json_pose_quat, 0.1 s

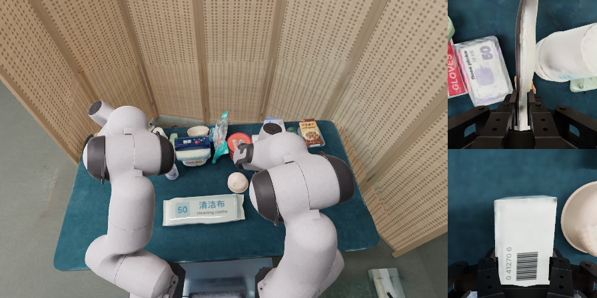R 472 -165 62, -3 2 -100, -11 99 2, 40. L 583 414 90, 17 -26 -95, 5 -96 27, 8. Camera -93 -32 1136, 53 4 -84, 6 -100 0
{"right": {"position": [0.472, -0.165, 0.062], "rotation": [0.012, 0.054, -0.998, -0.011], "gripper": 0.040}, "left": {"position": [0.583, 0.414, 0.090], "rotation": [0.136, 0.987, 0.035, 0.080], "gripper": 0.008}}

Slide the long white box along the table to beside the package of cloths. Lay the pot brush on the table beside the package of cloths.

{"right": {"position": [0.468, -0.168, 0.069], "rotation": [0.013, 0.063, -0.998, -0.001], "gripper": 0.000}, "left": {"position": [0.562, 0.408, 0.111], "rotation": [0.141, 0.987, 0.040, 0.066], "gripper": 0.000}}
